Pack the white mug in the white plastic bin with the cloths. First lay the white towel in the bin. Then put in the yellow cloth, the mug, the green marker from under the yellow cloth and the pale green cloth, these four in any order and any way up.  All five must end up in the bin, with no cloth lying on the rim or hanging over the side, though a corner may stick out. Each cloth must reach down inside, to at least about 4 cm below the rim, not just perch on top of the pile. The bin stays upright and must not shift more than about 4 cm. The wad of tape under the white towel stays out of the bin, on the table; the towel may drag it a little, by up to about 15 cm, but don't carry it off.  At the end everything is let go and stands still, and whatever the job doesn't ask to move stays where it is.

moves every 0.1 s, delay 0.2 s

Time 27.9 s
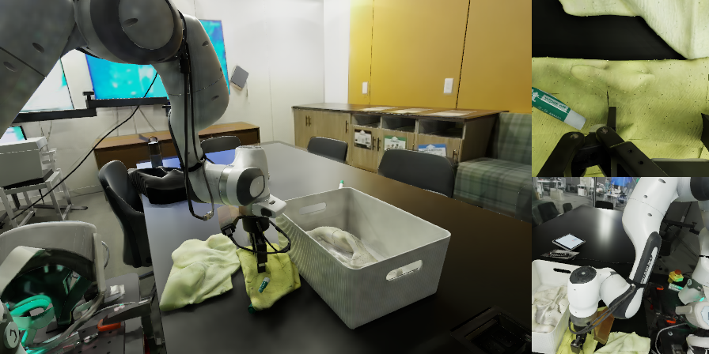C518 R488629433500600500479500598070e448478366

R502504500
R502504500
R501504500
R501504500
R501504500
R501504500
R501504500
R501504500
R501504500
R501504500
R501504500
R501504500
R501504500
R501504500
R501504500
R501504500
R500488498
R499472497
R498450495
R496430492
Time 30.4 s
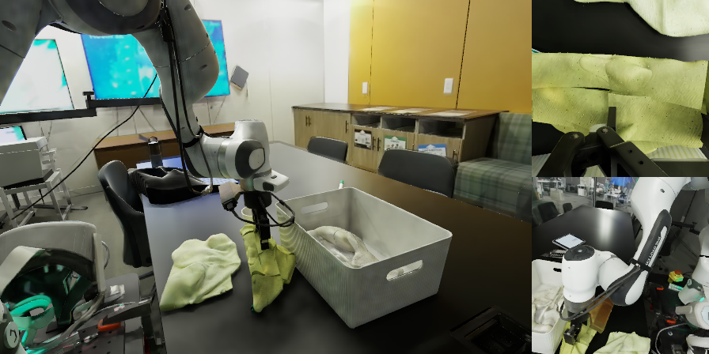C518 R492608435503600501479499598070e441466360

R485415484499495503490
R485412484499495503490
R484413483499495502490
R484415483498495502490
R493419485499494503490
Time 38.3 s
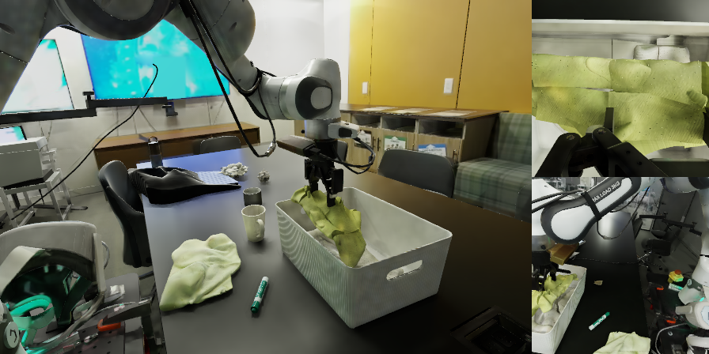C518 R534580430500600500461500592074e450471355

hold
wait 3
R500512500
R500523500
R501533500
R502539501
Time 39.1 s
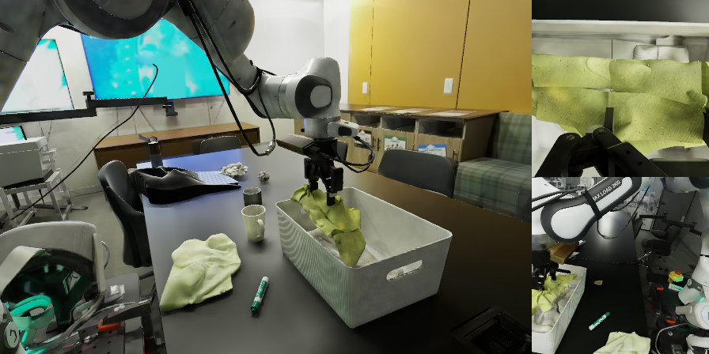C518 R533580430500600500461500592074e450471355

R505540502
R506535502
R507526502
R507521502500500497500
R507518502500500497500
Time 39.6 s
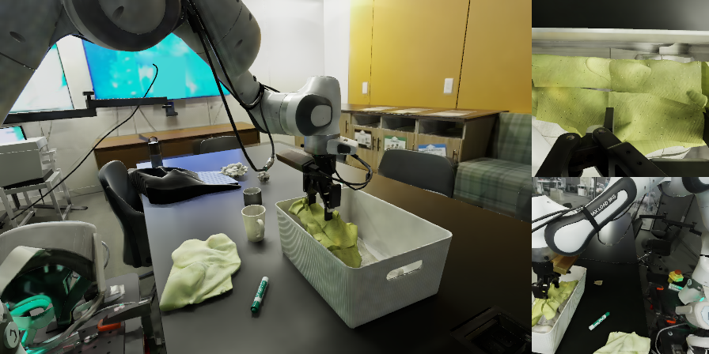C518 R532590430497600500461499592074e452475356

R507517503500500496500
R507518503499500496500
R507518502499500496500
R507519502499500496500
R507518502499500496500
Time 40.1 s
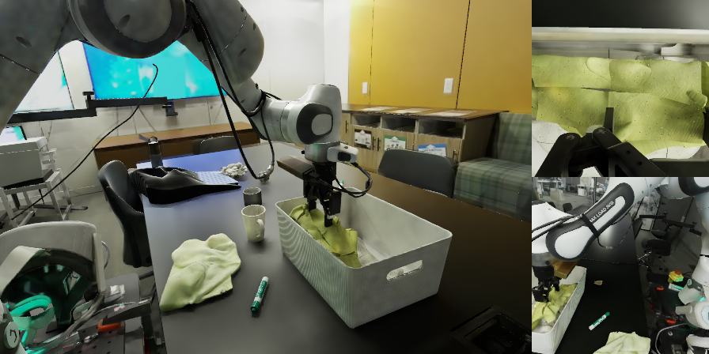C518 R532594430497600501462498592074e453476357

R507515502499500496500
R507512502499499496500
R507509502499499496500
R508508502499499496500
R508508502499499496500
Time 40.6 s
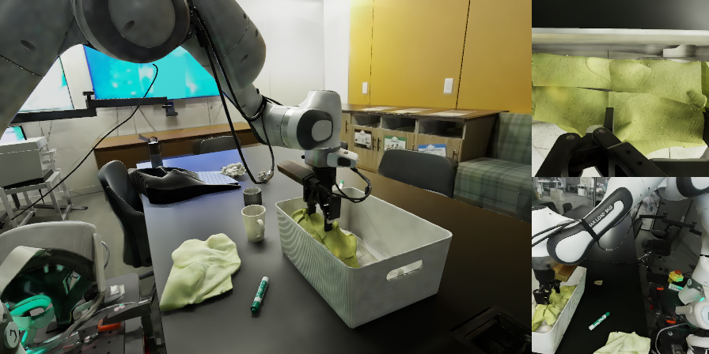C518 R532597430497600501462498592074e454478357

R508508502499499496500
R506507502499500497500
R504506502
R503503502
R503500501
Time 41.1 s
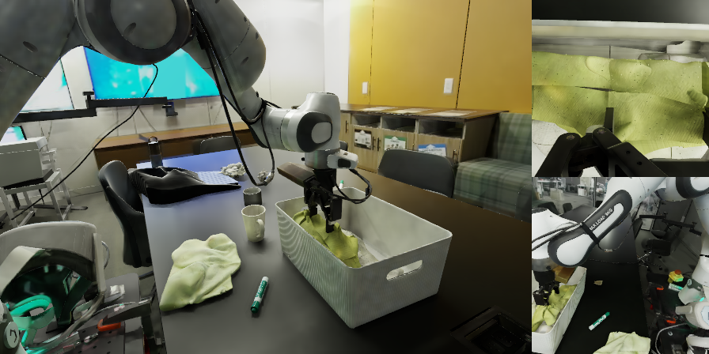C518 R533598430499600500461499592074e454478358

R503499501
R502499501
hold
hold
hold
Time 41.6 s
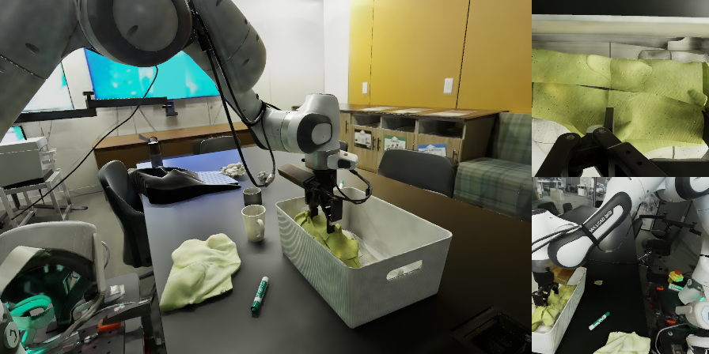C518 R534599430500600500461500592074e454479358

hold
hold
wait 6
R499499499500500500506
R499499500500500500506
R499499500500500500505
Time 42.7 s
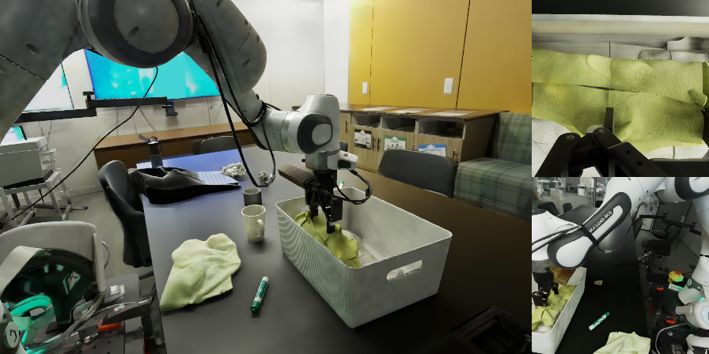C518 R534599430500600500462500592075e454479358

hold
hold
hold
hold
hold
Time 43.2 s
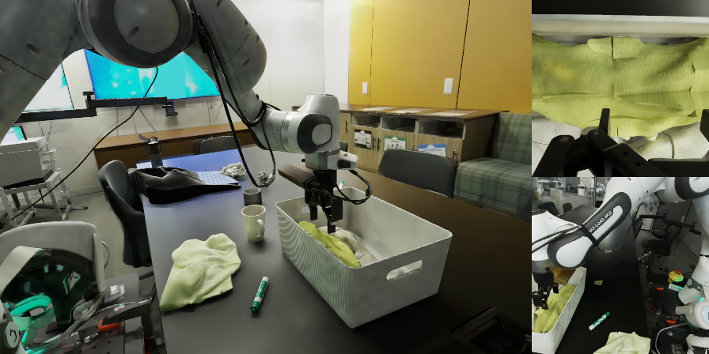C518 R534599430500600500462500592081e454479358

hold
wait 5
R498484498500496500500
R496468497500492500500
R488450492500485500500
R480437486500480500500
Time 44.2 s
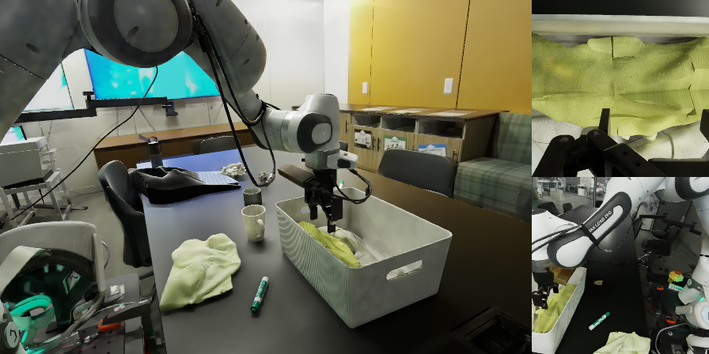C518 R534598430500600500461500592081e454478358

R469444477500479500500
R461457470500479501500
R456470467500481501500
R451485466501481502500
R449494466501482502500
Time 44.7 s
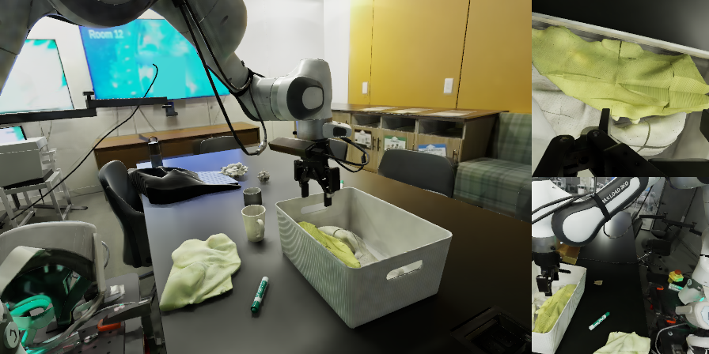C518 R528579428501600499442502582081e446467353

R449500468503483501500
R452509469503483501465
R454515470504483500465
R456520472504483500468
R461527475504483500477
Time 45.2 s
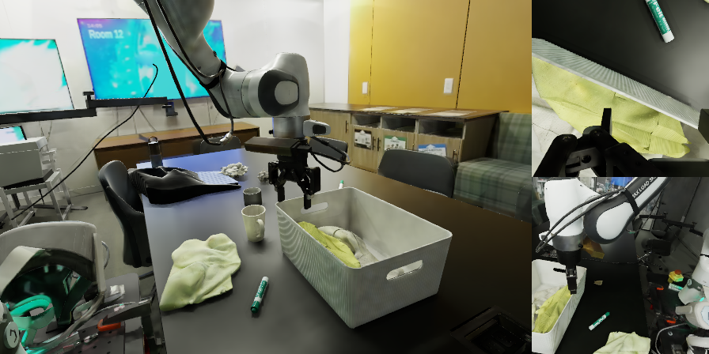C518 R512578417500600497426502567073e436456346

R466531478504484500487
R470534481504484500500
R476538484504485500500
R480540486503486499500
R485543488503487499500
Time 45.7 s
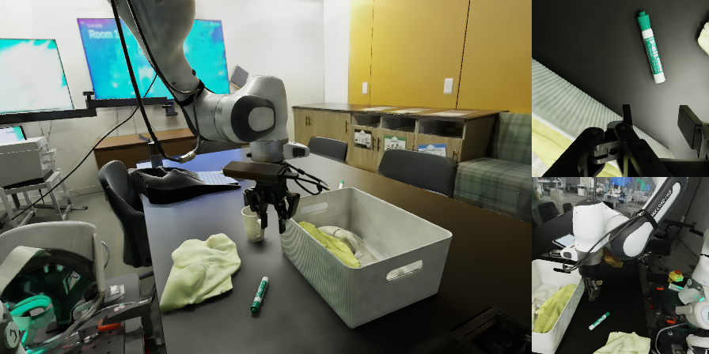C518 R499589410499600497414500552046e432453344

R488547490503486499500
R491548492503487499500
R494544494503488500500
R496538497503490500500
R498531500503491499500
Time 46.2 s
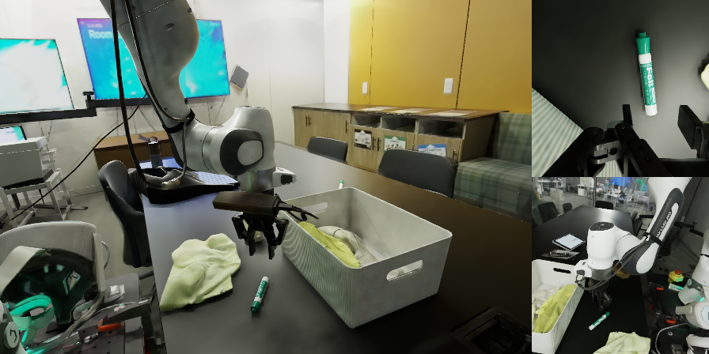C518 R492604405499600498408500538046e436456345

R499525501503492499500
R499521501503493499500
R499517501503494499500
R500515501503495499500
R500514500503495499500
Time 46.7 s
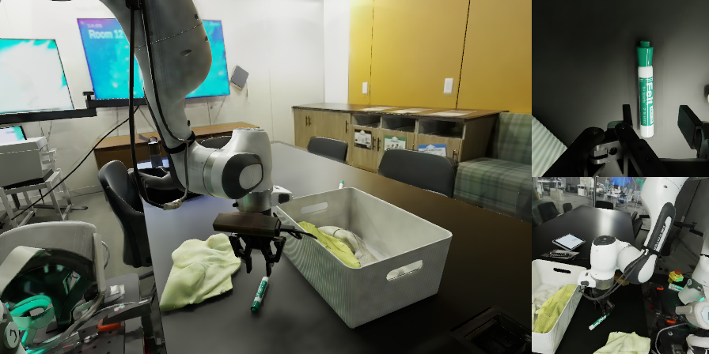C518 R490614404499600498405500530046e442460347

R500513500502495499500
R500513500502495499500
R501511501502496499500
R501509502503497499500
R502506502503497499500
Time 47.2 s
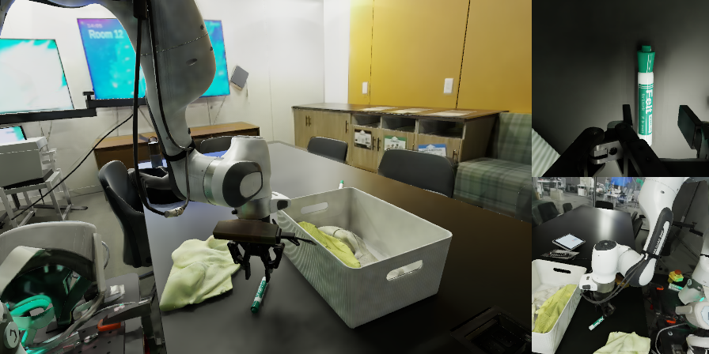C518 R489618403499600498404500526046e444462348

R503505502503498499500
R503504502503498499500
R503504502503498499500
R502504501
R500503500
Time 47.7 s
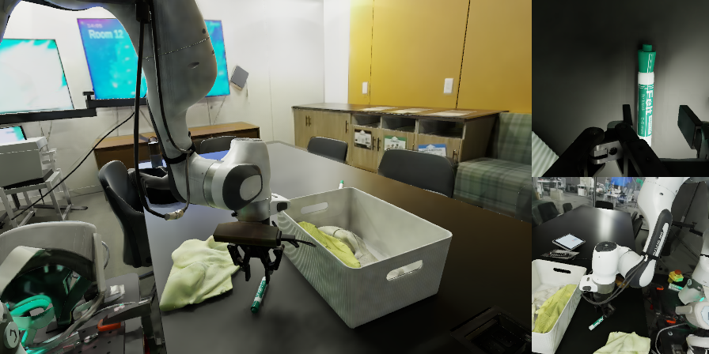C518 R489619403499600499403500525046e445463348

hold
hold
hold
hold
hold
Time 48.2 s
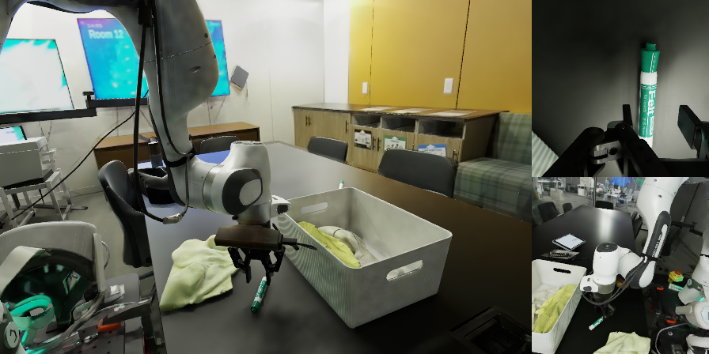C518 R489620403500600501403500524046e446464349

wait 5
R500513500
R500528499
R499543500500499500500
R499539501
R501529504
R504516506
R506507506500501499460
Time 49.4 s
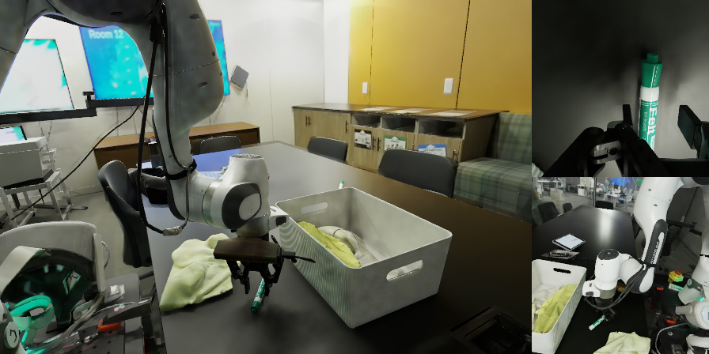C518 R488628402499600500403499522046e448468352

R506503506500501499460
R505503505499501499460
R503504503499501500466
R501505501499501500475
R500504500499501501483
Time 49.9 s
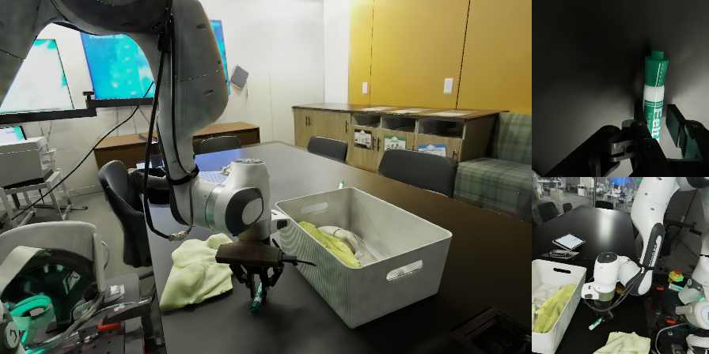C518 R489630403500600501403500523021e450470353

R499504499499500501483
R499504499499500501483
R499504499
R498504499
R498504499
R498504498
R499487499500501501490
R500471499500502501490
R503448500500505501490
R507426500500508500490
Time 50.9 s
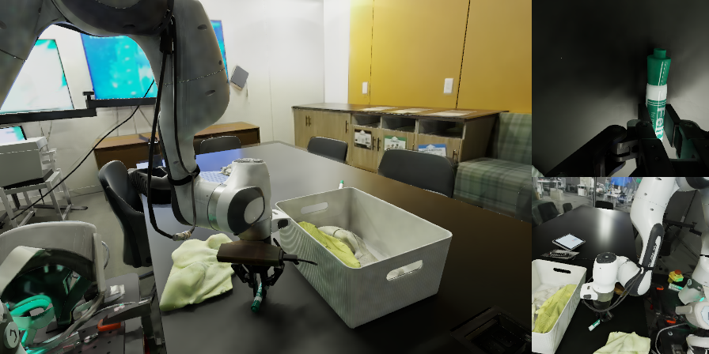C518 R490629404500600500403500523017e449469353

R509410499500510500490
R504426495500507500490
R501426493500507500490
R503429493500508501490
R509426495500510501490
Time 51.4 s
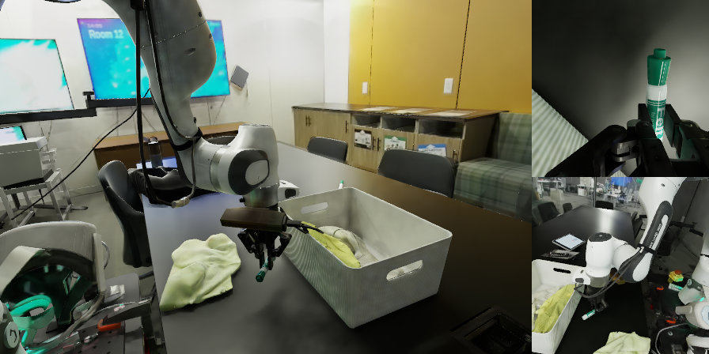C518 R496607407501600500406501534017e441459346

R526429500500511501490
R539435506500512501490
R544454510501512501490
R545472513501511502490
R543486514502510502490
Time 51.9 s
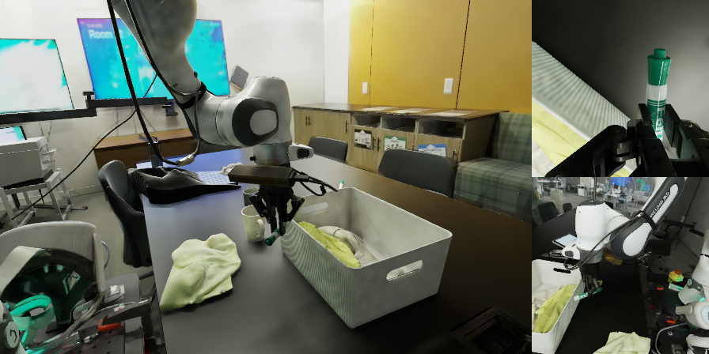C518 R507584408502600499412503548017e434454343

R531496512502507503490
R532500514502506503490
R535500515501506503490
R541498518501507502490
R533497515501505501490
